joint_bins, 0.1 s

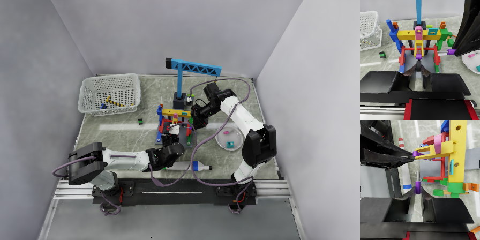R joints 21 99 84 -65 -47 -46, 267 -88 171, -15 72 -67, 92 -15 -36, 14. L joints -73 87 42 15 -61 -27, 240 12 141, 96 -14 -25, -14 -99 0, 14. Camera -150 -2 952, 50 -2 -86, 0 -100 2

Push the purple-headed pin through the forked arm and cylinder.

128 128 128 128 128 128 0 128 128 128 128 128 128 0
